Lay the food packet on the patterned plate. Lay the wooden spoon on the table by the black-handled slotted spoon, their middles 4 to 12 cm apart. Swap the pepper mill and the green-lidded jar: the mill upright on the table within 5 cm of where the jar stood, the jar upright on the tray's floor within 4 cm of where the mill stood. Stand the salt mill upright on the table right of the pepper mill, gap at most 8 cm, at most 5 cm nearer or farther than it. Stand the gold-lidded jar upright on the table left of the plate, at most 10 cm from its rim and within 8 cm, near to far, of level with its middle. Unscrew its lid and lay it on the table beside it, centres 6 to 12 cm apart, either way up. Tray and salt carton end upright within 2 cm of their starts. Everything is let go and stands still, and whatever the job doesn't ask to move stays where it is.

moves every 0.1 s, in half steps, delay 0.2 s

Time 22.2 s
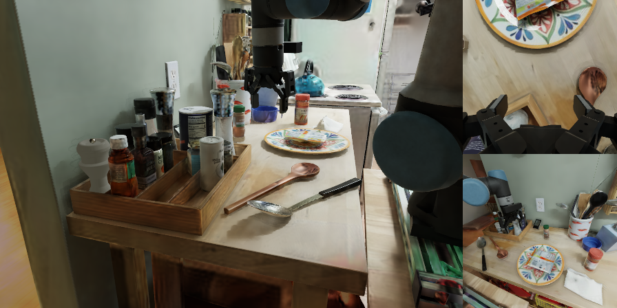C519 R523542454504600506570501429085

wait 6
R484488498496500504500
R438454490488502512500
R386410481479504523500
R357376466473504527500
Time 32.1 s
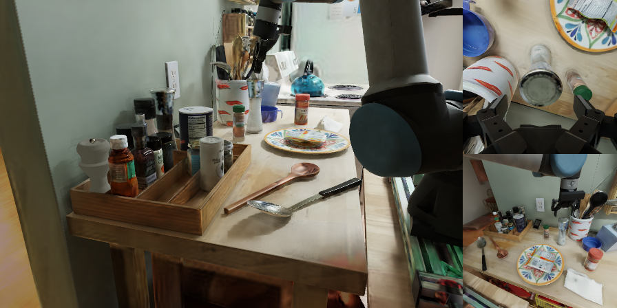C519 R519526527479598499505500400085

R435514372500476500500
R481506460500492500500
R496502498
R498504496
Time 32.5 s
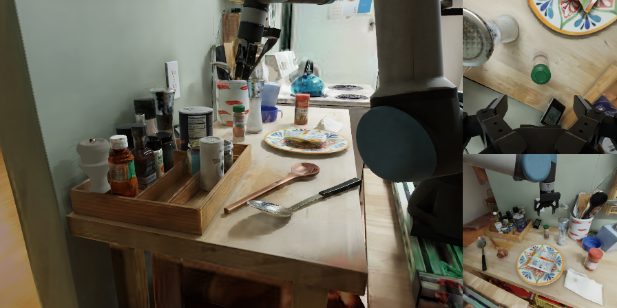C519 R506528503479598496521500402085

R498504496
R498504498
R498504498
R498504498
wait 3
R498532502
R494598504
R492654500
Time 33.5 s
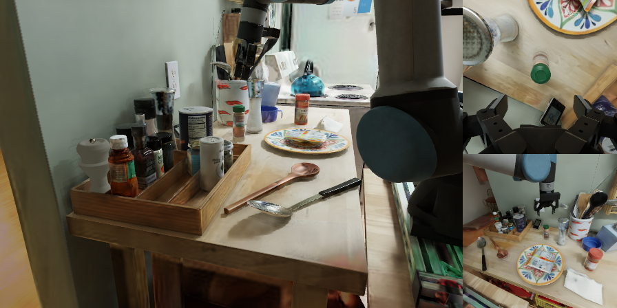C519 R506532503479598496521501402085

R492642494500498498500
R496576494
R498522498
R502502498
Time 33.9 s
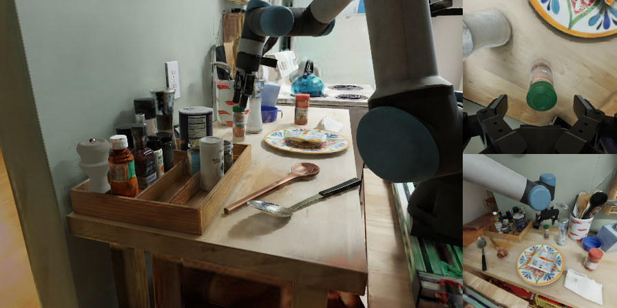C519 R505552503480598496522501402085

hold
hold
hold
hold
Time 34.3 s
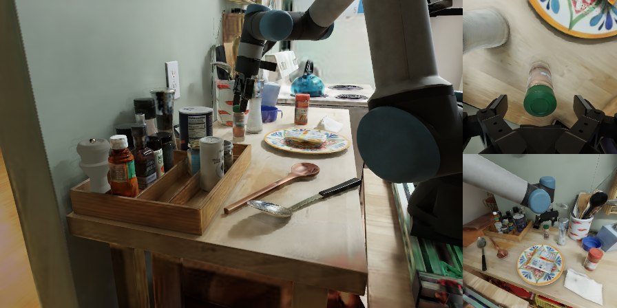C519 R505552503480598496522500402085

R500498502500500500460
R500498502500500500460
R500498502500500500460
R500500500500500500460
R500500500500500502460
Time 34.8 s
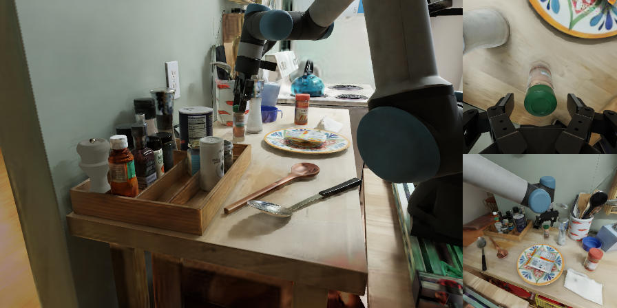C519 R505552503480598496522500402054

R500498500500500502460
R502496500500500500462
R500498502500500500462
R502498500500500500462
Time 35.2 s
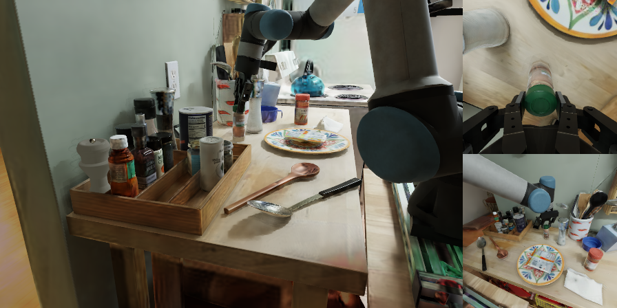C519 R505552503480598496522500402038

R500498500
R500498500
hold
hold
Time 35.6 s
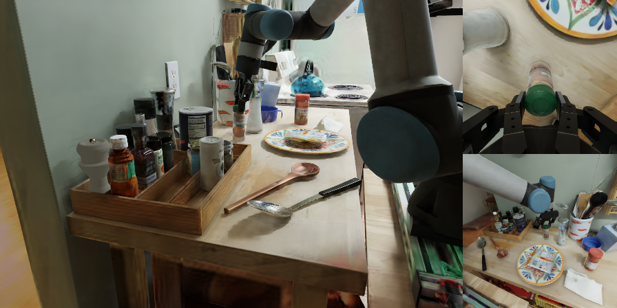C519 R505552502480598496522500402038

R504488482500508500490
R520470438500522500490
R533460397500534500490
R530466403500532500490
R513482446500518500490
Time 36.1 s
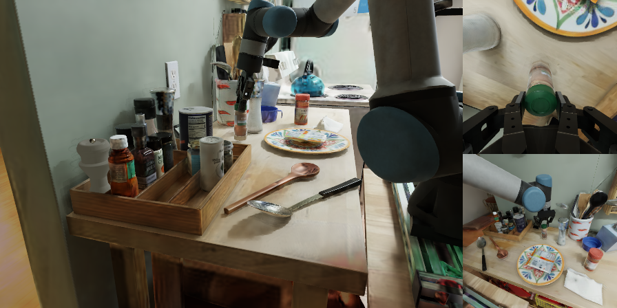C519 R508548493479598498511500401038

R502494484
hold
hold
hold
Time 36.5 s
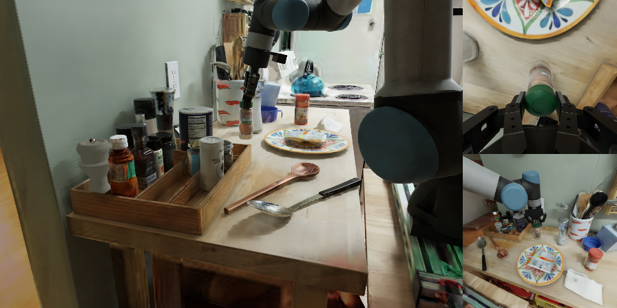C519 R510545486479598499502500400038

R505512472500508500490
R518532422500526500490
R524540403500534500490
R516526434500524500490
R505508480500508500490
R498500500
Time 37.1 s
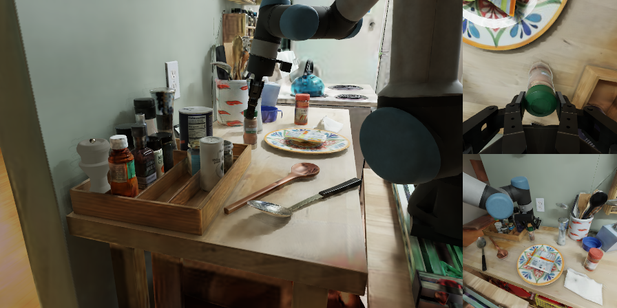C519 R513551474479598503487500401038

hold
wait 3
R500500500500500500540
R500500500500500500540
R500488500500500500540
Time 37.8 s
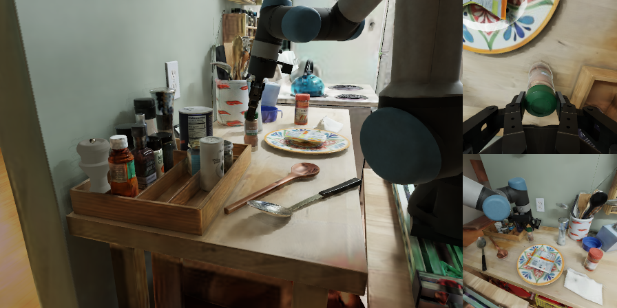C519 R513551474479598503487500401042

R500476500500500500540
R500466500500500500528
R500464500502500500516
R500464500
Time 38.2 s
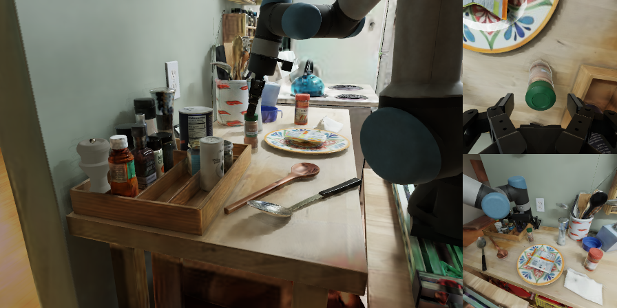C519 R513548474479598502487500401081

R500476500
R500488502
hold
hold
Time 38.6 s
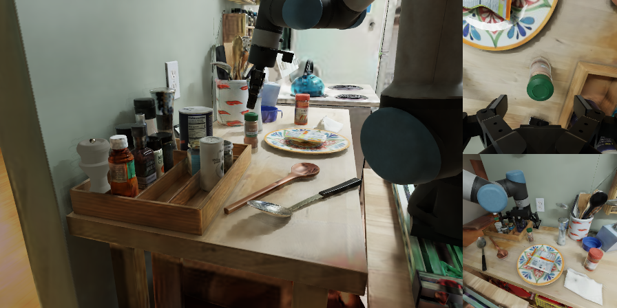C519 R513544474479598503487500401085

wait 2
R484492500500496500500
R444472495500490500500
R390446481500480500500
R341424462500472500500
R313412439500466500500
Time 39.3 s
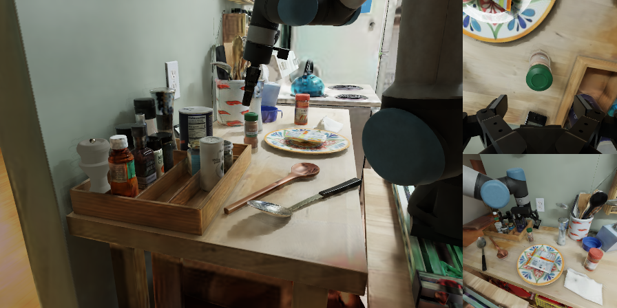C519 R504539473479598502492501400085

R306410415498464500500
R322418402498466500500
R356434404500472500500
R410458432500482500500
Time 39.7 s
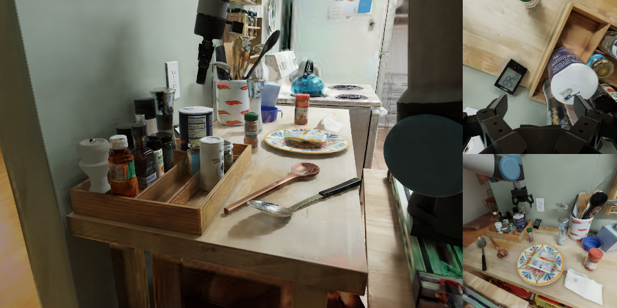C519 R470522459479598497514500401085

R459482467500492498500
R490500492
R498506500
R500506500
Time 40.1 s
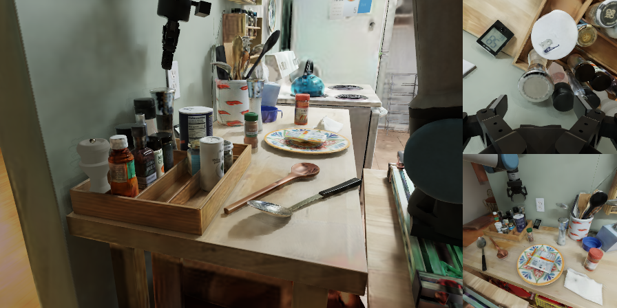C519 R459516451480598496522501402085

R500504500
R500504500
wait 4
R492532504
R480590509
R478614509
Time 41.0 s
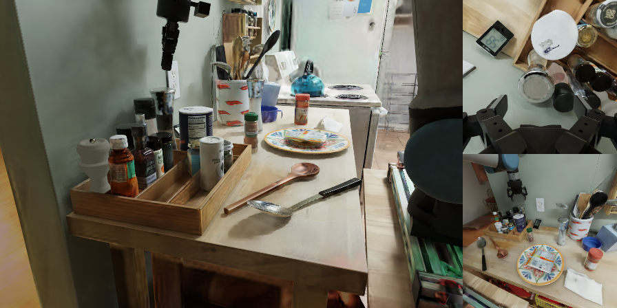C519 R459517451480598496522500402085

R486576504
R496522500
hold
hold
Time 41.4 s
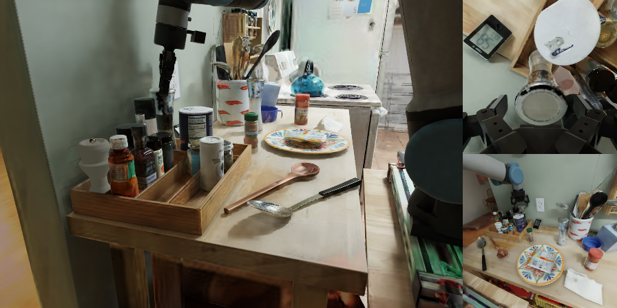C519 R456532452480598496522500402085

hold
R500500500500500500460
R500498500500500500460
R500498500500500500460
R500498500500500500460
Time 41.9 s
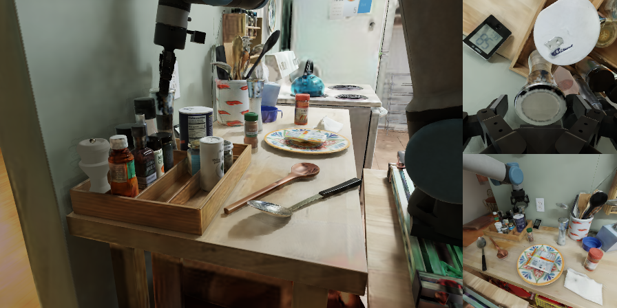C519 R456532452480598496522500402065

R500500500500500500460
R500500500500500500460
R500466500500500500460
R502404498
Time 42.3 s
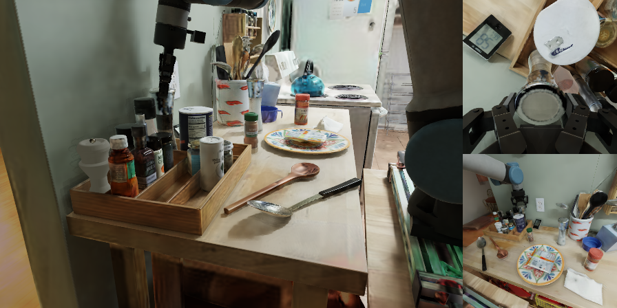C519 R456531452480598496522500402061

R504378496
R502416496
R500470498
R500494500
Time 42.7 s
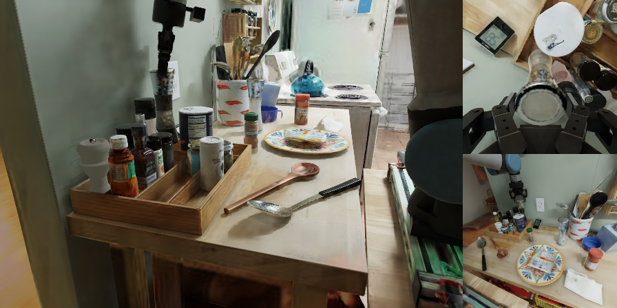C519 R456516451480598495522500402061

R500494502
R500494502
R500496500
hold
hold
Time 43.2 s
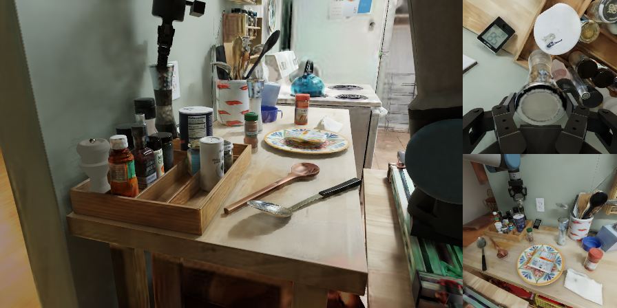C519 R456516451480598496522500402061

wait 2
R502474516
R507420546
R516372570
R518382562
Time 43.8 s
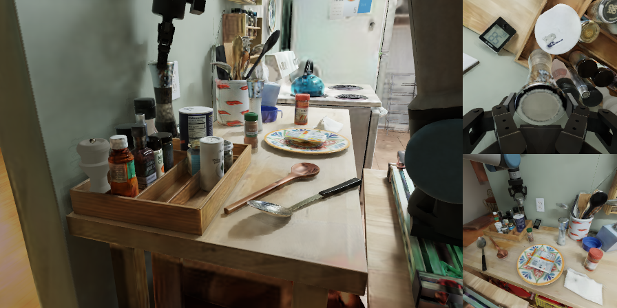C519 R457510454480598496522500402061

R511438534
R504488510
R500506504
R500506502
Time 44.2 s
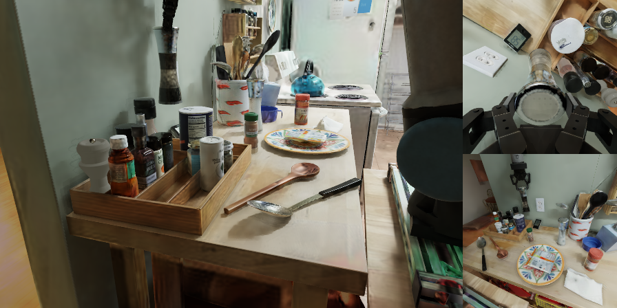C519 R459495462480598496522501402061

R500504502
R500504502
hold
hold
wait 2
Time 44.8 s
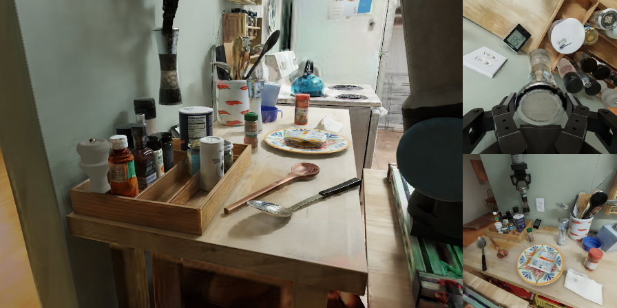C519 R459495462480598496522500402061

R515518524
R558562583
R620616653
R677656689
R629608623
R637608601
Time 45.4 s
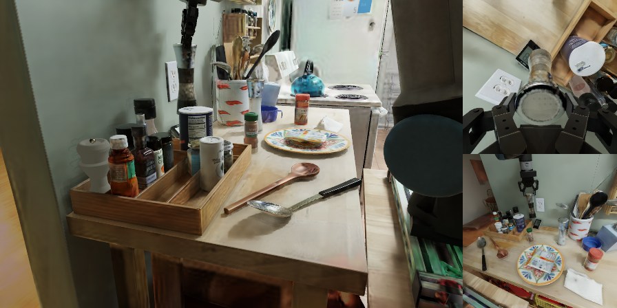C519 R477512484480598496522500402061

R636602585
R642602582
R567546534
R516512506
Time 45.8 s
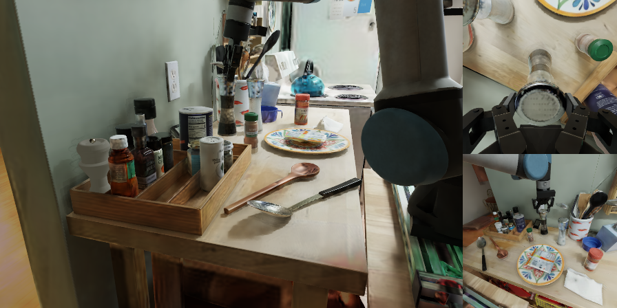C519 R503531502480598496522500402061

hold
hold
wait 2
R500500498500500500524
R500500498500500500524
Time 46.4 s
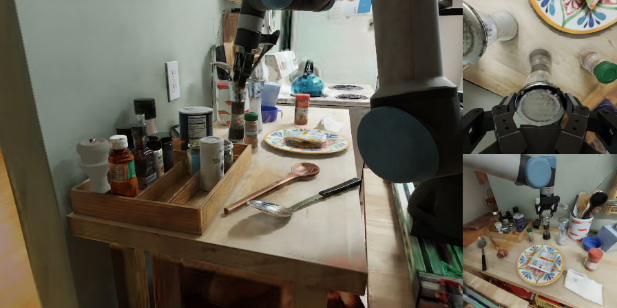C519 R505533503480598496522500402061

R500488498500500500524
R500476498500500500519
R500466500500500500506
R500464500
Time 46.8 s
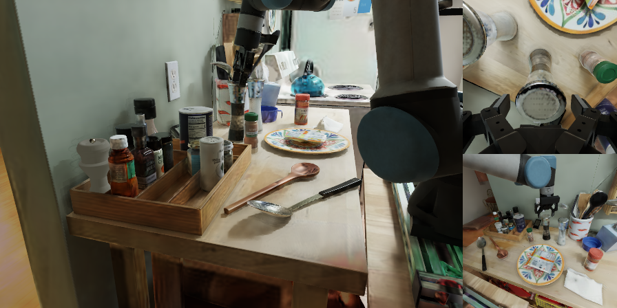C519 R505531503480598495522500402085

R500462500
R500474500
R500486500
R500494500
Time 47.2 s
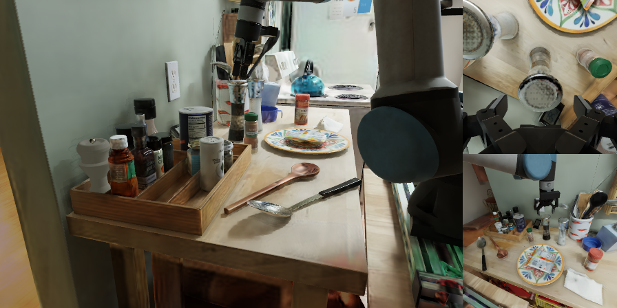C519 R505526503480598495522500402085

R500494500
R500494500
hold
hold
hold
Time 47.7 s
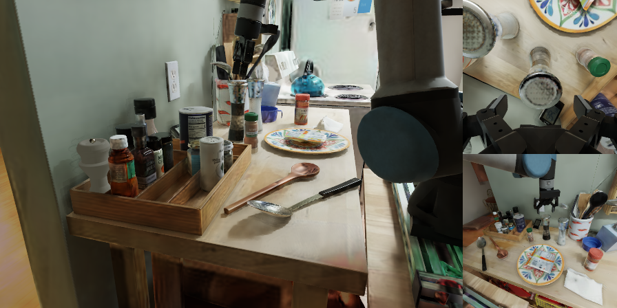C519 R505526503480598495522500402085

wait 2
R504500484500504500500
R513502442500510500500
R529508391500520500500
R538516359500524500500
R539522361500524500500
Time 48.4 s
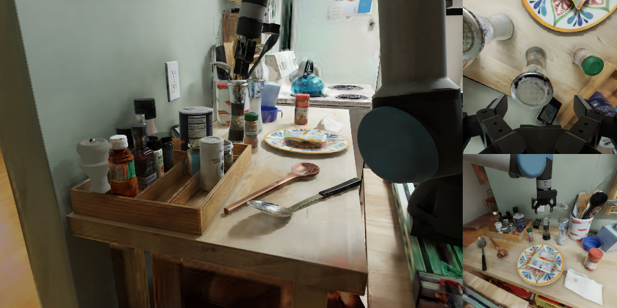C519 R507526494480598497516500401085

R528520401500516500500
R513512450500508500500
R502506486
R500504496
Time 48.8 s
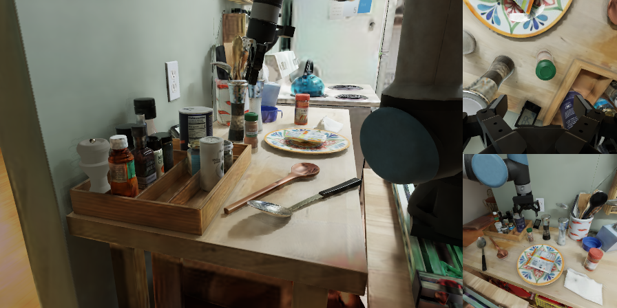C519 R513528475479598499505500400085

R500504498
R500504498
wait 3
R500532502
R500596502
R504652496
R506640490
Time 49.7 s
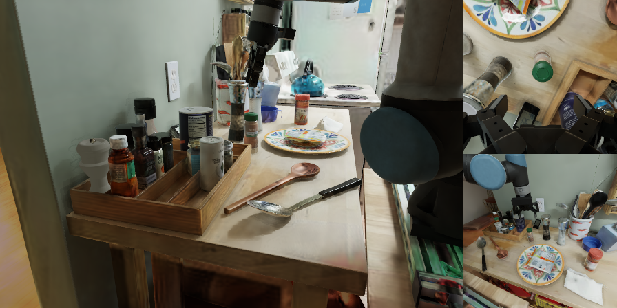C519 R512534475479598499505500400085

R504574492
R502520498
hold
hold
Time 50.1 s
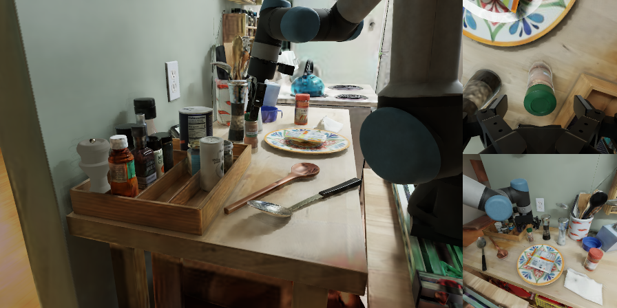C519 R513552473479598499505500400085

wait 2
R502500502500500500460
R502500502500500500460
R500500502500500500460
R500500500500500500460
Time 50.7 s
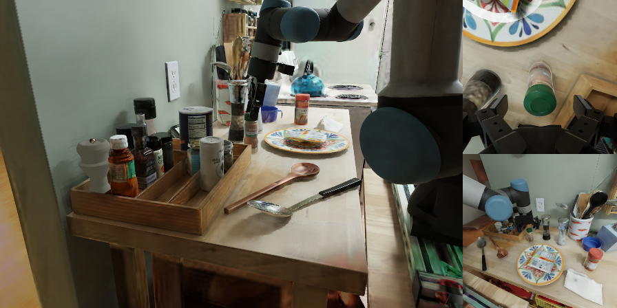C519 R513552474479598499505500400062

R500500500500500500460
R500498500500500500460
R500500500500500500462
R500500500500500500462
